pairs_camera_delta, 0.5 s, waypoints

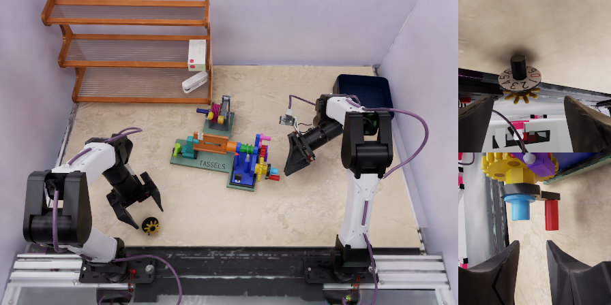R 174 50 992, -84 52 15, 10 -12 99, 29. L -234 178 939, 26 69 68, 81 -54 24, 78. Camera 966, 1 -48 -88

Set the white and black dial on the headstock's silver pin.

R: position x=+0 y=+4 z=-10 rotation rx=-3.0 ry=-0.1 rz=+0.0 grip=-1 | L: position x=+2 y=+24 z=+23 rotation rx=-0.6 ry=-2.8 rz=+1.2 grip=+1
